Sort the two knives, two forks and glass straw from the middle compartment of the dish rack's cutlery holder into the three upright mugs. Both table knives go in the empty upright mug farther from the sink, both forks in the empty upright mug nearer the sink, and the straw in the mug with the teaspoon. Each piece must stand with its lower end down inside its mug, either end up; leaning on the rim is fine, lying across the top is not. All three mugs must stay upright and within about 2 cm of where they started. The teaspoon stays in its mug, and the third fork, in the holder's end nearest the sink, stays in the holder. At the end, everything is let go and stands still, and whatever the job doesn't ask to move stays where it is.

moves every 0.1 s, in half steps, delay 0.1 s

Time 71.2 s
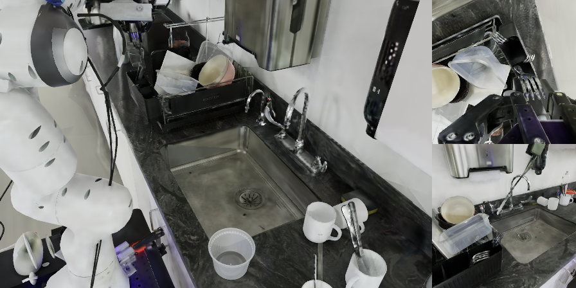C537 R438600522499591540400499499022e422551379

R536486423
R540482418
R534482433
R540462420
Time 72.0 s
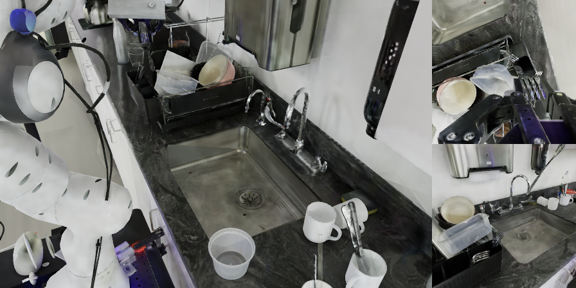C537 R449590499499591541400499499022e419554362

R504502501
R505508507
R505506507
R505502509
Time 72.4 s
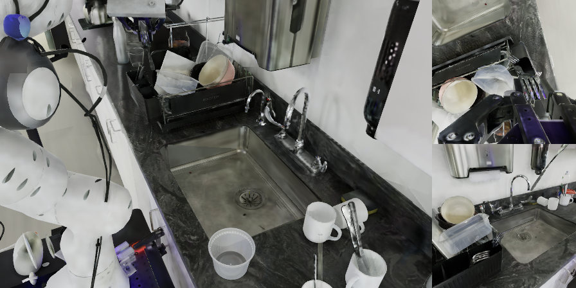C537 R449590498498591541400499499022e418555360

R505500509
R505498509
R505498509
R503498508
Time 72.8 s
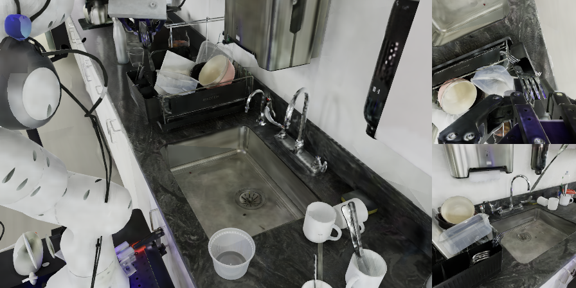C537 R449590499497591541400498499022e419555361

R501498506
hold
hold
hold
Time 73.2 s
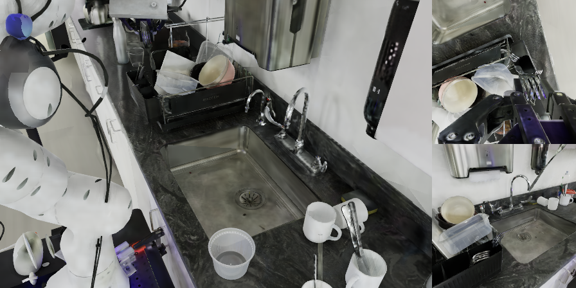C537 R450590499498591542400498499022e419554361

hold
R532508498500508500490e501498504
R623532482498528500490e500496514
R749570443496558501490e501494526
R723566445494552501490e501494524
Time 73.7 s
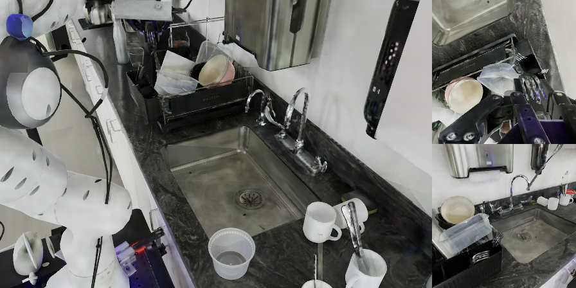C537 R463593498501591542400497509022e419554362

R792598387492574501490e504492532
R696572412492554499490e503494522
R763600334490576499490e505494526
R681574373492556499490e504496516
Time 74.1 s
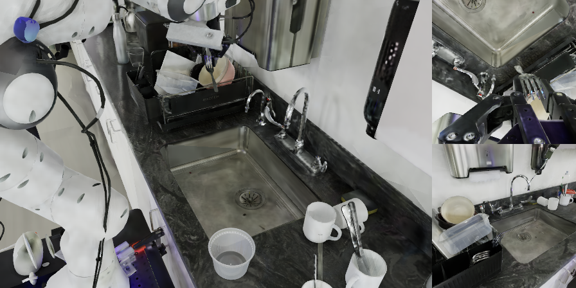C537 R502605482513592537408497540022e420553366

R736604284490578499490e509496519
R658576338492558501490e506498513
R684604258490574501490e510496515
R619574327492554501490e507498509
